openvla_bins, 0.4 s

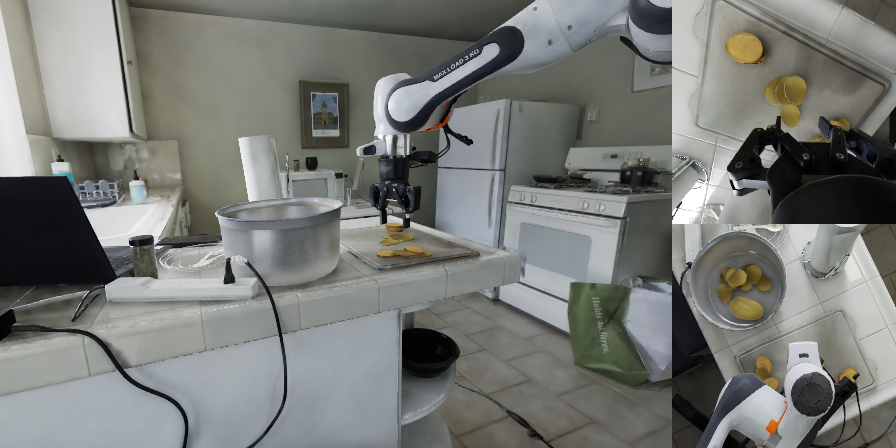R 148 0 868, 6 97 23, 67 13 -73, 69. Camera 243, -3 -98 -21

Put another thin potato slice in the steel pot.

130 131 130 128 128 129 200
